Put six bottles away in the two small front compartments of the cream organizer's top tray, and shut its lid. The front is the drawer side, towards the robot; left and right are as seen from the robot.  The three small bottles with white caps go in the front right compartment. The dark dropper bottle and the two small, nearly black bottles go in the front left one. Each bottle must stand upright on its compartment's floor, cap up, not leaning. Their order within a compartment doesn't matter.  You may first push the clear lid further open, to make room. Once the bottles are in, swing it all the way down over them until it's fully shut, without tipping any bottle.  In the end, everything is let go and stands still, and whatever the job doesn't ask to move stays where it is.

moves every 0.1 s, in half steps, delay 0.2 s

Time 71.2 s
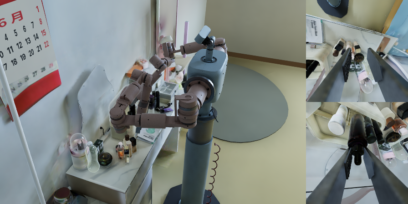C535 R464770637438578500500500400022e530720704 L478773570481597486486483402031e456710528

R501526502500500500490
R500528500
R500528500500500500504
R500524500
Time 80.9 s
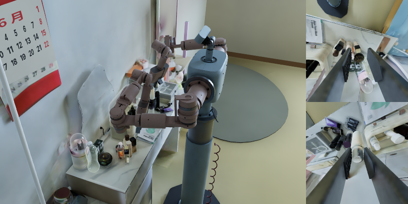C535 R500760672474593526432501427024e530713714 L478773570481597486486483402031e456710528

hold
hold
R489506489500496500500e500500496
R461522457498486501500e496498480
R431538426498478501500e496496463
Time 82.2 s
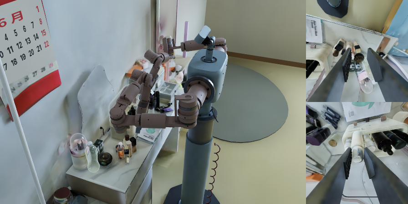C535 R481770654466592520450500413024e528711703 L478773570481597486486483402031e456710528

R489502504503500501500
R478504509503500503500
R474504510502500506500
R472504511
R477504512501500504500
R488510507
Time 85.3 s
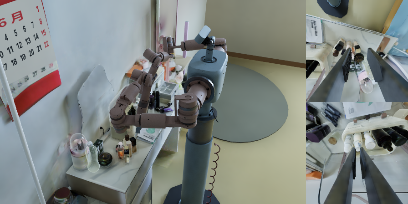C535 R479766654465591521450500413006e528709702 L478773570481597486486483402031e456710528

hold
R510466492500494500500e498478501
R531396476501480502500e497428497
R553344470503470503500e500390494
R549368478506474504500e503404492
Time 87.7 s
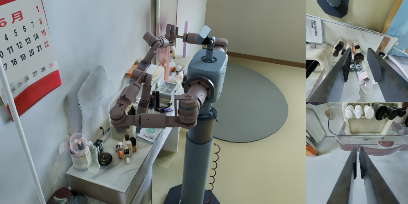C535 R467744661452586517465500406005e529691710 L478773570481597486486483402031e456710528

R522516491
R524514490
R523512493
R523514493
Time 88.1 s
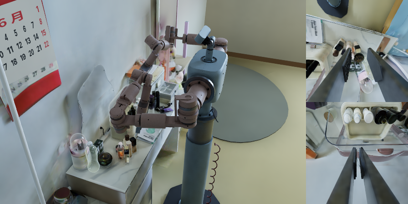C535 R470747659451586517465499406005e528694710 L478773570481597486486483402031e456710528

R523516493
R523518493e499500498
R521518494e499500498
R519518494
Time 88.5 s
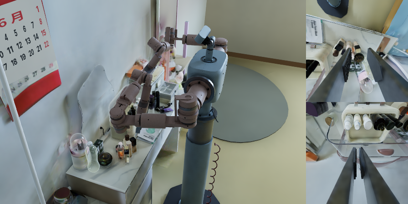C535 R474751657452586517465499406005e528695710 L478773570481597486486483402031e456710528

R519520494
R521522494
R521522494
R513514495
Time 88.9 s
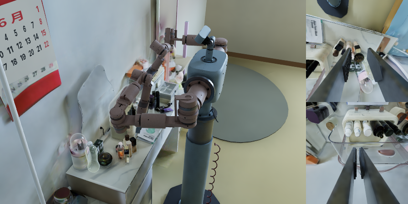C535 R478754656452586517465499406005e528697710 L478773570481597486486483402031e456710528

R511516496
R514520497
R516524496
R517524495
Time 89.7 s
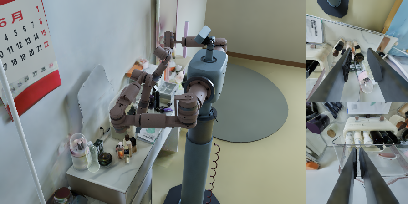C535 R484762654452586517466499406005e528702709 L478773570481597486486483402031e456710528

R513528495
R511522496
R509522496
R508526499
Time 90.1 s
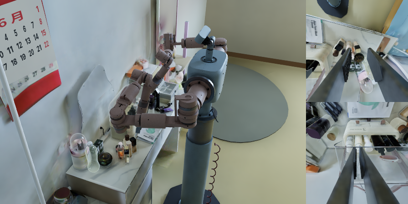C535 R487767654452586517465500406005e528705709 L478773570481597486486483402031e456710528

R510528498
R509528496e500508496
R507520497e500502496
R504520499
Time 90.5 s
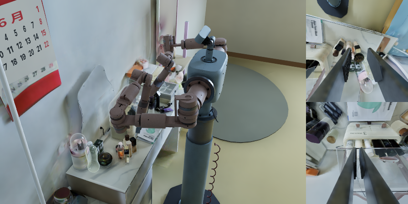C535 R489773653452586517465500406005e529708709 L478773570481597486486483402031e456710528

R502524499
R503530501
R503530501
R500530500
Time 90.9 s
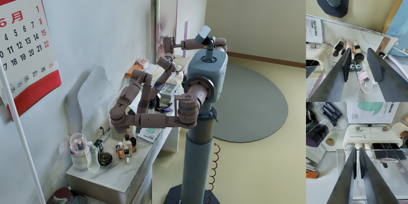C535 R489777653452586517466500406005e529710709 L478773570481597486486483402031e456710528

R496530501
R495528504
R497526503
R494526502
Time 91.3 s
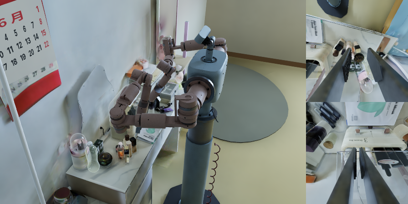C535 R489782653452586517466500406005e529713709 L478773570481597486486483402031e456710528

R491526504
R489526504
R491524506e506526500
R490522506e506526500
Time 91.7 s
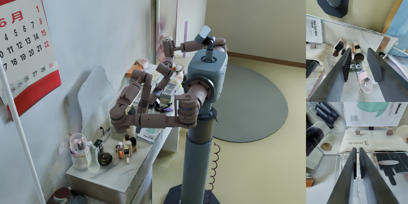C535 R488788653452586517466500406005e530716709 L478773570481597486486483402031e456710528

R488524507
R487520505
R487516505
R491510504
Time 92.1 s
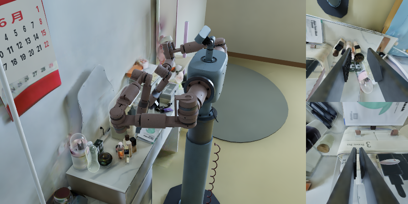C535 R485792654452586517466500406005e531720710 L478773570481597486486483402031e456710528

R493508503
R496504501
Re503510497
R508492499e502508495
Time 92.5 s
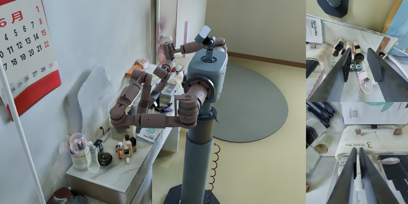C535 R484794655452586517466500406005e531721711 L478773570481597486486483402031e456710528

R517486495
R530460488502500499540
R537436485502500499540
R539422480500498500516
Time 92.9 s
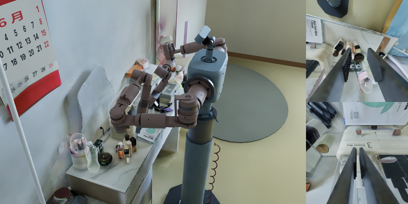C535 R486792655452586518466500406017e531721710 L478773570481597486486483402031e456710528

R538418482
R521450489
R505484496
hold
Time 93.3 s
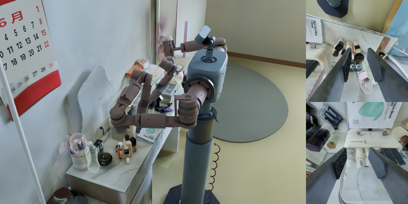C535 R493778652452586518466501406044e529715707 L478773570481597486486483402031e456710528

hold
hold
hold
hold
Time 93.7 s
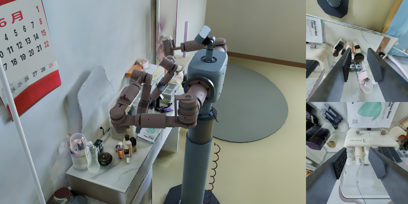C535 R493776651452586518466501406044e529714706 L478773570481597486486483402031e456710528

hold
hold
hold
hold
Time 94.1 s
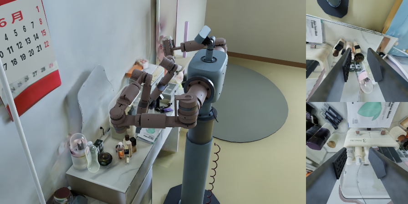C535 R493776651452586518466500406044e529714706 L478773570481597486486483402031e456710528

hold
hold
hold
hold
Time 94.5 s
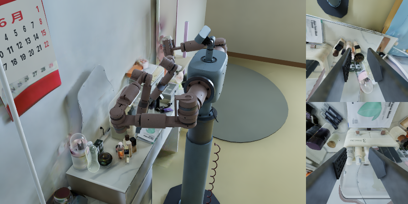C535 R493776651452586518466500406044e529714706 L478773570481597486486483402031e456710528

done
